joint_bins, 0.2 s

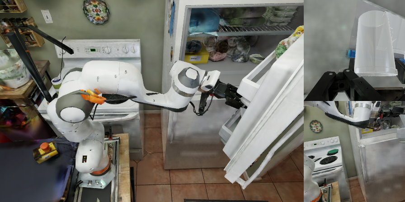R joints -2 -10 6 -114 -85 149 84, 692 -8 430, 85 -47 -26, 43 88 -19, 63. Camera 242 -431 925, 8 69 -72, 99 -12 0

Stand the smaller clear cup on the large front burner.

130 121 132 126 135 123 120 87
